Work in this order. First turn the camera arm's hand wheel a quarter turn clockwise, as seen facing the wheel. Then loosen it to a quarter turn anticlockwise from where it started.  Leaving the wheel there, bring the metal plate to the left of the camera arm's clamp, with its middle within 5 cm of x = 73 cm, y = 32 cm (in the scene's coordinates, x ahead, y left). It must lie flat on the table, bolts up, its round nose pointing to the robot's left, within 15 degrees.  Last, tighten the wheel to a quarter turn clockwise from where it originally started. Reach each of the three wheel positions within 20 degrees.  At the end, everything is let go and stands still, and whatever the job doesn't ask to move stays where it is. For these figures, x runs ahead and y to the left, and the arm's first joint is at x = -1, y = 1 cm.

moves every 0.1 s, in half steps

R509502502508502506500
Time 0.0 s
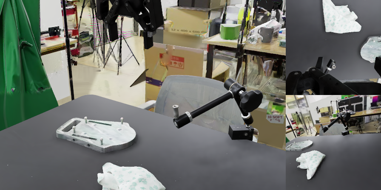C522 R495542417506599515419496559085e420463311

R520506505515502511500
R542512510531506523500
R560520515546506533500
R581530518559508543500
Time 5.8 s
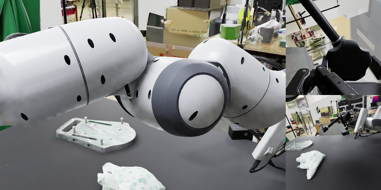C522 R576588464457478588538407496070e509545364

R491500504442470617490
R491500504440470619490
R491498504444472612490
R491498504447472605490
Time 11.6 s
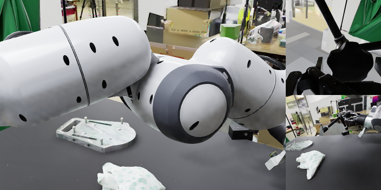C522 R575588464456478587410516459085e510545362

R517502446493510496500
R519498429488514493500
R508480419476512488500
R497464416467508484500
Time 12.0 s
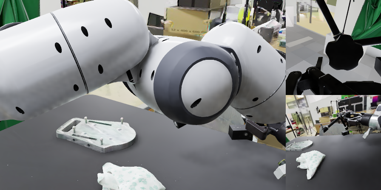C522 R577589454459485590409516462085e511534360

R477440427459504478500
R463424437454504473500
R442408459447502464500
R425398474446500458500
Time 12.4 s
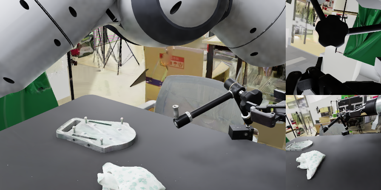C522 R573579444457511590412519456085e503509360

R407392491445496448500
R395390503446492442500
R384404516450486435500
R379418526455482431500
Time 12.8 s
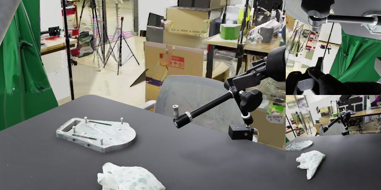C522 R558563445459548577424529442085e482482361

R377444534459474430500
R378464540461470432500
R384486545462464433500
R389498552462462435500
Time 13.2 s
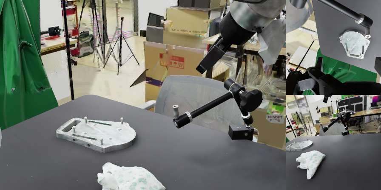C522 R538559450467577555451536421085e462469358

R395510558461462440500
R399514564460462442500
R404522567459460447500
R409524569458458451500
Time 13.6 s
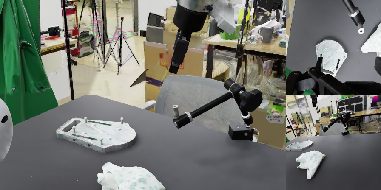C522 R521563457479593531480527406085e453465357

R412530573457456455500
R415536578456454460500
R412546591469452469492
R407556601478448479492
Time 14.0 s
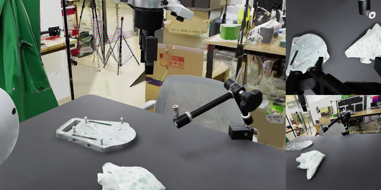C522 R500571465496600504518504402080e447467363

R401566604489446488482
R399570605495440495489
R398572609501438498478
R399572611504436499487
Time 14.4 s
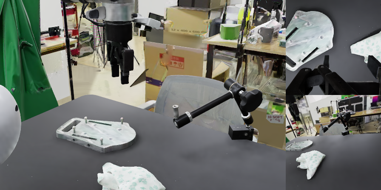C522 R481582475499600498549498413062e444471372

R396576614506436498478
R394580615504434499487
R390584618504436501489
R389588620504438501494
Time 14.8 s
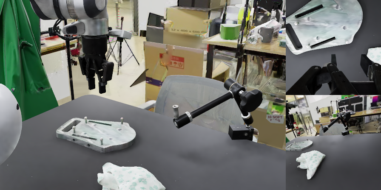C522 R462594486500600497577498436043e442477381

R387594623504446501500
R385600623506452500500e503604598
R387604623504464501500e505614598
R391606622505474503500
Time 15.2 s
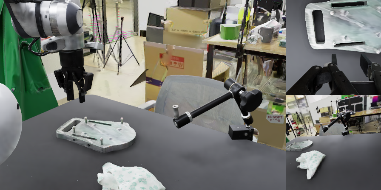C522 R445605495502600497591497458042e440486390

R414596615505486505500
R433588607505496505500
R454572593505502505500e504608563
R467556579505506503500e509594551
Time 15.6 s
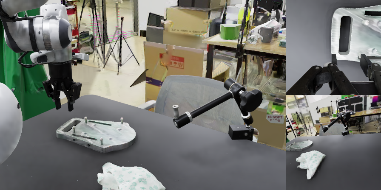C522 R431619506501600498595498468042e438499400

R483536562505510503500
R496522549503512503500
R506512538501514504500
R506508531501514504500
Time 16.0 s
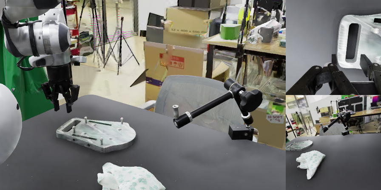C522 R429621510501600499595498469042e439504403

R505508526501514504500
R504510524501514504500
R502508522501510504500
R502502522502508501500
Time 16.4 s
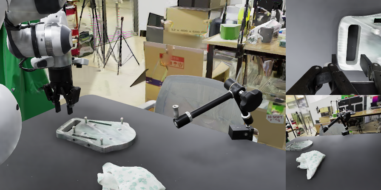C522 R430624511500600498594499465042e440506404

R501494520
R500488515
R498488507
R498492501
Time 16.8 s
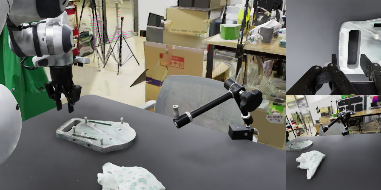C522 R430623513500600500593500463042e440508404

R497498497
R498500494
R498500494
R498500494
R498500494
R500500494
R501500496
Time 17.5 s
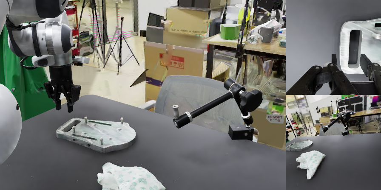C522 R429623513500600500593500464042e440508404

R503498495
R503498497
R501496498
R502496499
R502496499
R502496499
R502496499
hold
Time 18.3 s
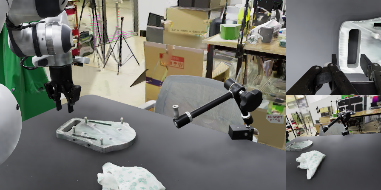C522 R430623513501600500593499464042e440507404

hold
hold
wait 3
R497514503
R495528505
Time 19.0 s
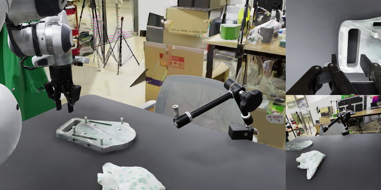C522 R430623512501600499593499464042e440507404

R496544507
R496558509
R497560511e517548518
R497556513e521548517
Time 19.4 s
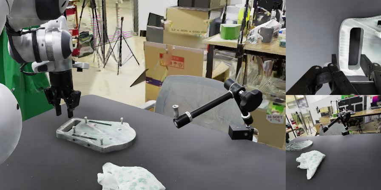C522 R429628511501600499593499464042e440509405

R500544516
R501534520
R504526522
R504524524
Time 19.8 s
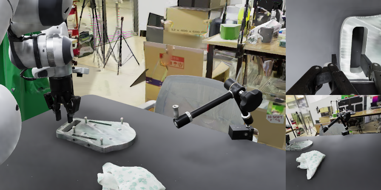C522 R429632510501600498593499464042e441511406

R502524524
R502526522
R502530522e526542512
R504532522e528544511
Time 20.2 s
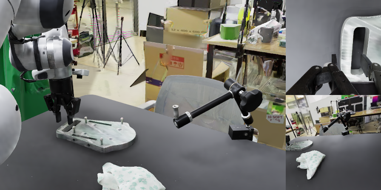C522 R429634510501600498593499464042e441513406

R504532522
R506532523
R506528523
R504528522
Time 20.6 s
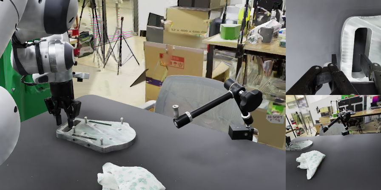C522 R429637510501600498593499464042e443515407

R503528520
R503526520
R504522522
R504516522e520534507
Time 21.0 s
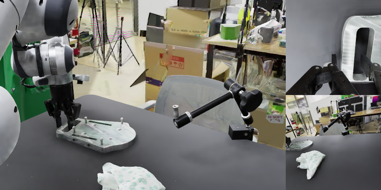C522 R429639510500600498593499464042e443516407

R504514524e520532507
R504512522
R506512521
R506512517
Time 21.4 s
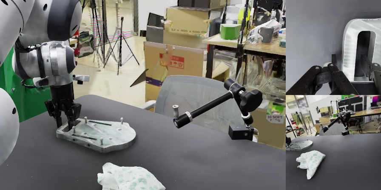C522 R429639511501600499593499464042e444517407

R504508514
R502504508
hold
R498496499
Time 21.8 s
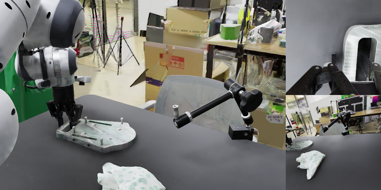C522 R429641513500600500593500463042e446520408

R498494494
R498496494
R500498494
R501498496
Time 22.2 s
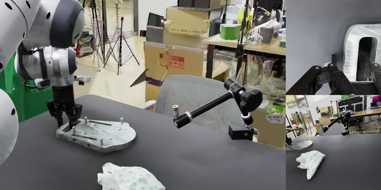C522 R429641513500600500593500463042e446520408

R501498496
R501498496
R501496496
R501496496
R501498496
R501496496
R501496498
R501496498
R503498497
R503498497
R503500497
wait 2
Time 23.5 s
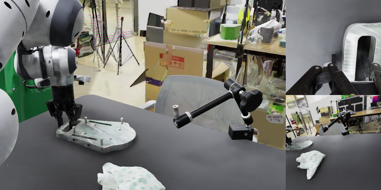C522 R429640513500600500593499464042e445520408

hold
hold
hold
R498500501501500502460
R498498501501500502460
